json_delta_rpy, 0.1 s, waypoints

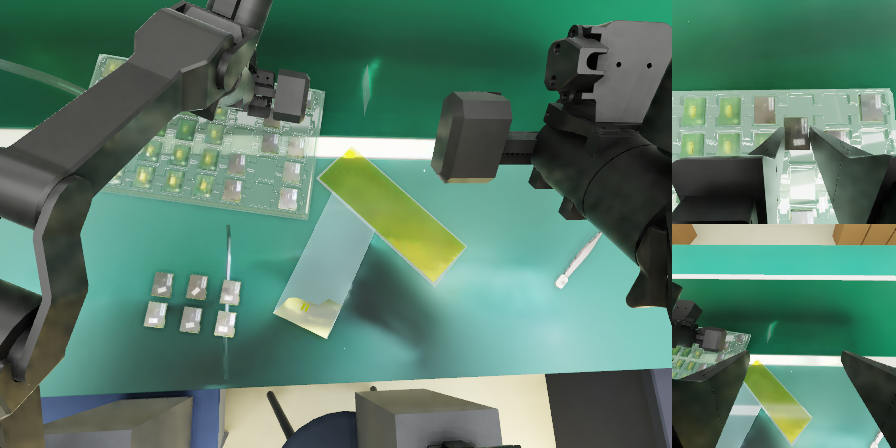R 350 -219 273, 76 2 -65, 2 -100 -1, 85. L 499 40 37, 42 -6 -90, -15 -99 -1, 21. Camera 156 -14 590, 27 -13 -95, -3 -99 12

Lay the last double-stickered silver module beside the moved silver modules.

{"right": {"position": {"x": 0.0, "y": 0.2, "z": 0.8}, "rotation": {"roll": 0.0, "pitch": -0.2, "yaw": 0.1}}, "left": {"position": {"x": -83.3, "y": 35.6, "z": -0.5}, "rotation": {"roll": 0.0, "pitch": -0.1, "yaw": -0.1}, "grip": 0.20}}
